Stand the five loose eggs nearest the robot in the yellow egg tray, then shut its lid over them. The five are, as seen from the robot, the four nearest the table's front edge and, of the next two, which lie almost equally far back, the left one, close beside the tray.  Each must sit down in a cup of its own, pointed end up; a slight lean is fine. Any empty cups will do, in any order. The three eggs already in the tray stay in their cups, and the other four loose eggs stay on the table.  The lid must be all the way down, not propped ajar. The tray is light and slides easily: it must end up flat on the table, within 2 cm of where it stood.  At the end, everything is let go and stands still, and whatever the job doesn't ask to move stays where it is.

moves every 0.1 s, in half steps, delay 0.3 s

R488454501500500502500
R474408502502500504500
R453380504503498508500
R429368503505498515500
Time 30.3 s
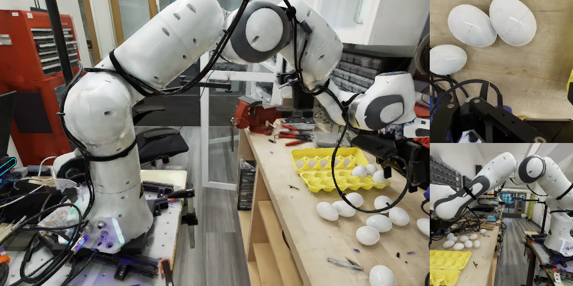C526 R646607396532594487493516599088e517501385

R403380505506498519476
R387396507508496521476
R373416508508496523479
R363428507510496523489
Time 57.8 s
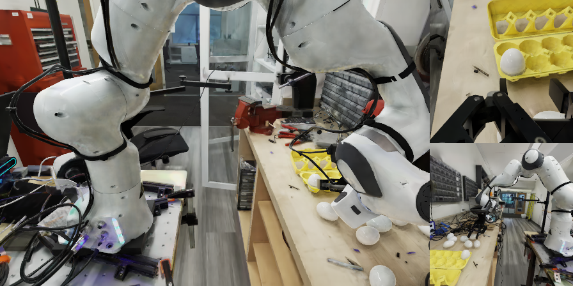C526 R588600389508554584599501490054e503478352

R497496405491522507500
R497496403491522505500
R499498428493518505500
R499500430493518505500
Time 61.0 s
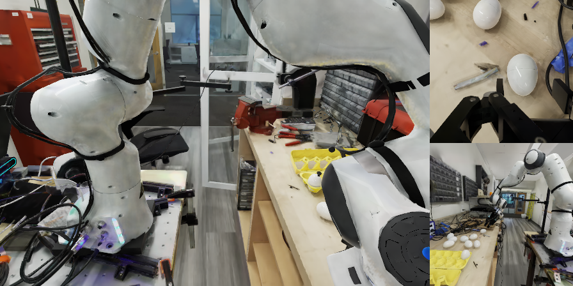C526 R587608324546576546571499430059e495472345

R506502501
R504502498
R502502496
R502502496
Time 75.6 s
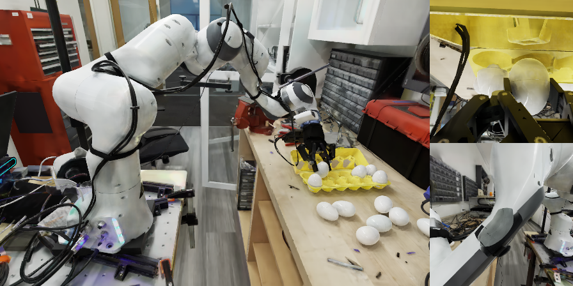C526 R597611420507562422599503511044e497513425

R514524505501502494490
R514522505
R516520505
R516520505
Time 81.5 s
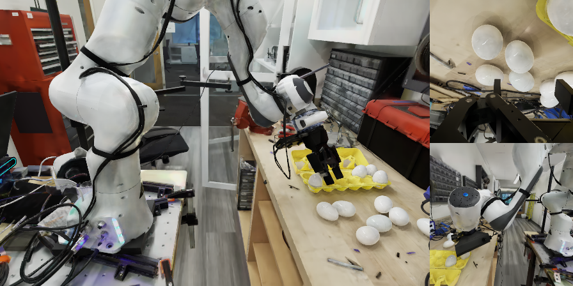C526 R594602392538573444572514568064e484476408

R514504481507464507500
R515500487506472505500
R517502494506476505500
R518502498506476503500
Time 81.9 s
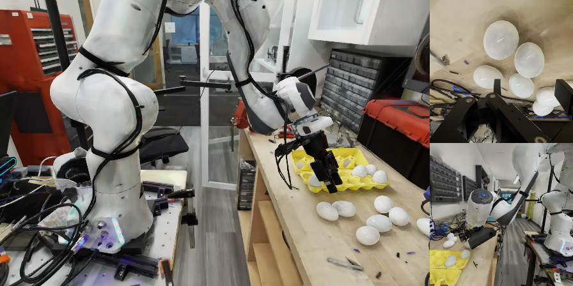C526 R593605386543578454558515580064e485474404

R520504500506474503500
R520506498504474502500
R523508494504474504500
R522504496502480502500
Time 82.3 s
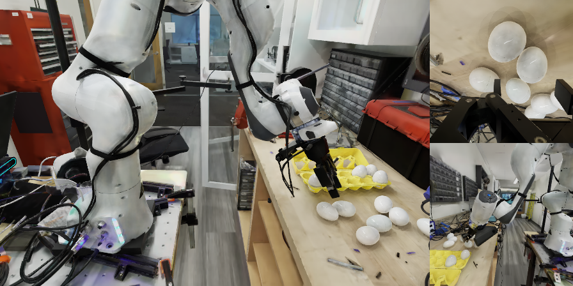C526 R593606385545580459551515585064e486473402

R522502498502486500500
R522500502500490498500
R522500504500492498500
R522500502500494498500
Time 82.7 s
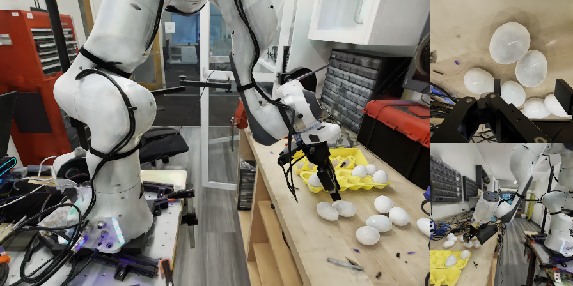C526 R593607384546582465543514589064e487473401

R520500502500494498500
R520500500
R520500500
R516502501
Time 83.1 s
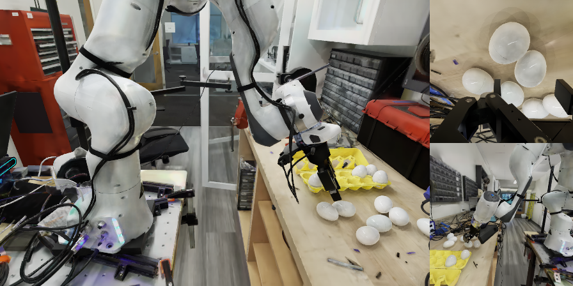C526 R593607385546582466542514590064e488473400

R510504503
R504504504
R502504504
hold
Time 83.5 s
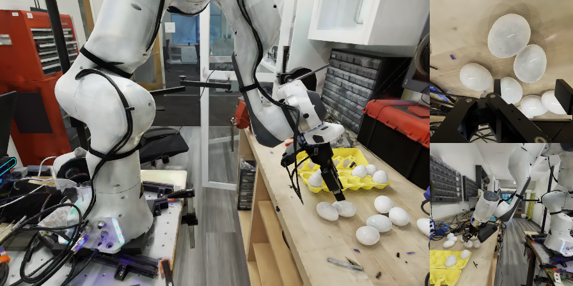C526 R595607384548581466541514590064e489474400

hold
hold
hold
hold
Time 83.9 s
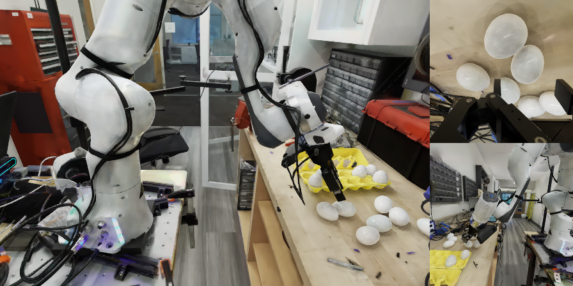C526 R596607385548581466541514590064e490475401

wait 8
R504518498
R508536497
R513548495
R515544495
R516544496
R518538496
R518536498
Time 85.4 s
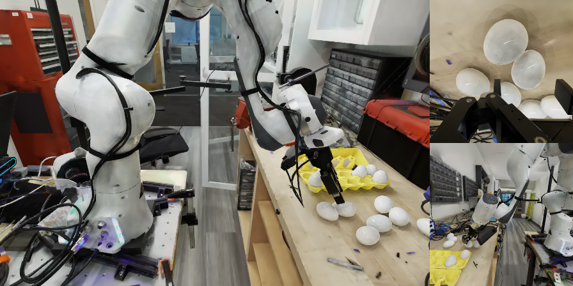C526 R596611384547582466541514590064e491477402

R516532498
R516530498
R514528497
R514526497
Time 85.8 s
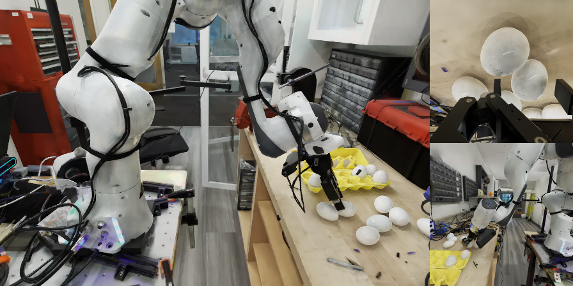C526 R597616384547581466541514590064e494481405

R514526497
R512520499
R512514499
R510510501
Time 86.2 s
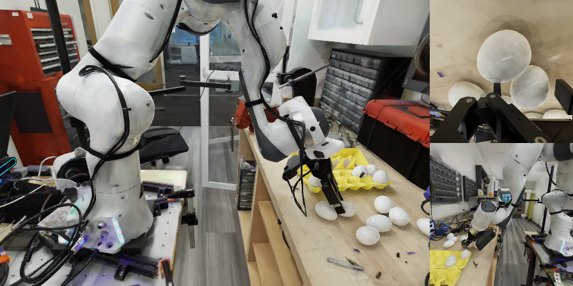C526 R598619383547581466541514590064e495484406

R508508501
R508508501
R506508501
R506508501
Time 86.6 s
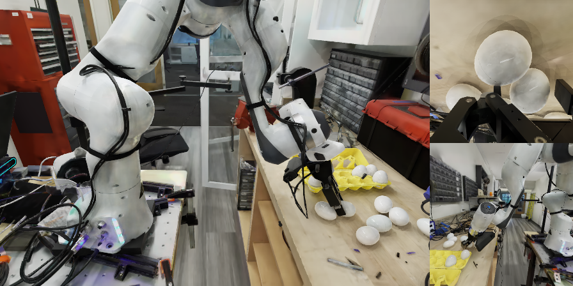C526 R598619383547581466541514590064e496485407

R504506500
R502502500
R502500500
hold
hold
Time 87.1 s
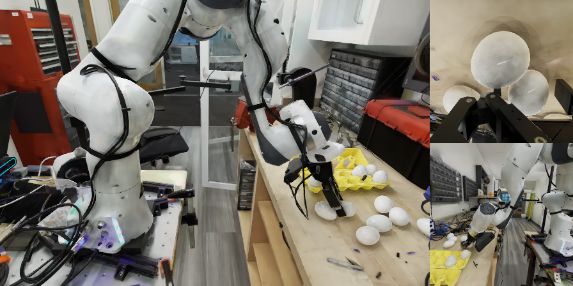C526 R599621383547581466541514590064e497486407

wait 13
R498498498500500500466
R498498498500500500466
R498498498500500500469
R498498500500500500479
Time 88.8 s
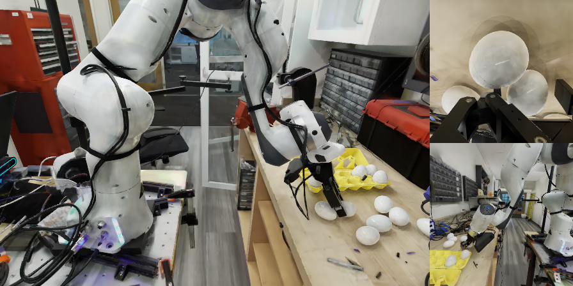C526 R599621384548581466541514590061e497486407

R498498500500500500485
R498500500500500500485
R498500500500500500485
hold
